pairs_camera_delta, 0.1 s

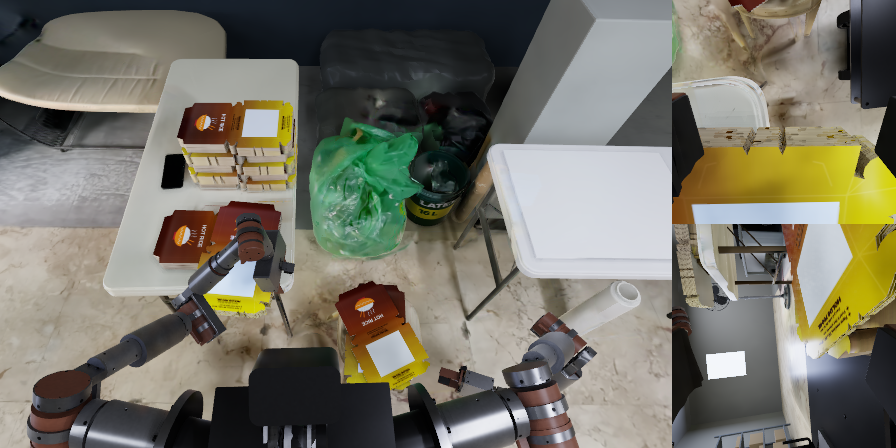R 353 501 1290, -92 -21 32, 13 60 79, 72. L -159 155 1130, 14 56 82, -9 83 -55, 72. Camera 1169, 2 -55 -84

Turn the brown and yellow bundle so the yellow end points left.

R: position x=+0 y=+0 z=+0 grip=+1 | L: position x=+0 y=+3 z=+4 rotation rx=+0.0 ry=+0.0 rz=+0.1
